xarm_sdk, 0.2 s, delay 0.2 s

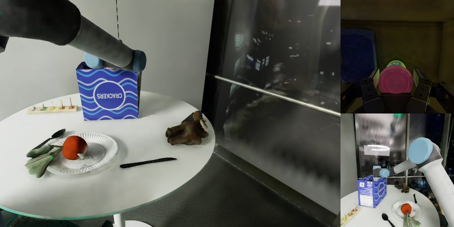R 669 189 39, -1 0 -100, 57 -82 0, 60. Camera -57 -370 438, 84 33 -43, 39 -92 5
arm.set_servo_cartesian([669.2, 189.4, 38.6, -179.8, 0.3, 34.9])
arm.set_gripper_position(600)

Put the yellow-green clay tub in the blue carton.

arm.set_servo_cartesian([665.9, 198.6, 182.6, -179.7, 0.1, 34.8])
arm.set_gripper_position(598)
